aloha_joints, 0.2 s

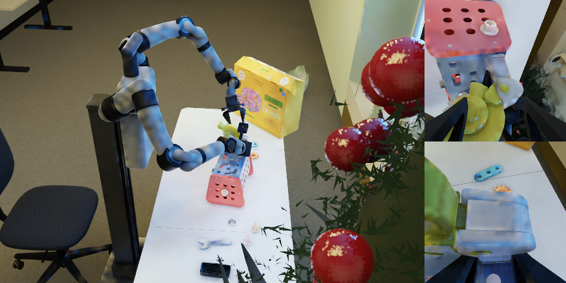R joints -34 29 -59 -98 25 24 -28, 431 116 183, 11 80 -59, 99 -15 -2, 32. L joints -101 39 -132 -84 -126 21 18, 399 189 261, 29 -48 -83, 95 6 30, 55. Camera 500 -1527 1342, -10 82 -56, 99 12 0
[-1.758, 0.675, -2.306, -1.460, -2.205, 0.361, 0.315, 0.61, -0.600, 0.501, -1.029, -1.708, 0.444, 0.410, -0.492, 0.36]

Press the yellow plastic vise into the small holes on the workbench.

[-1.776, 0.686, -2.310, -1.469, -2.205, 0.362, 0.325, 0.62, -0.600, 0.501, -1.031, -1.702, 0.442, 0.413, -0.497, 0.52]
